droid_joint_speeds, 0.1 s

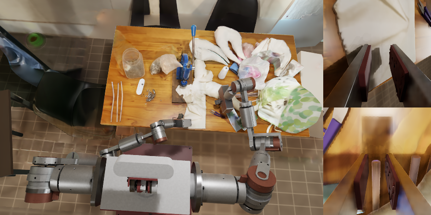R joints 140 -62 -116 -77 41 114 -82, 493 -405 21, 0 -1 -100, 99 17 0, 16. L joints -94 -112 159 -87 6 64 -67, 368 -193 27, 28 -65 -71, -13 -76 64, 17. Camera 28 -49 1312, 31 2 -95, 6 -100 0

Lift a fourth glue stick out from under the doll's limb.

[-0.01, 0.02, 0.00, 0.01, 0.00, -0.02, -0.02, 0.81, 0.01, 0.00, 0.00, -0.01, 0.00, -0.01, 0.00, 0.80]
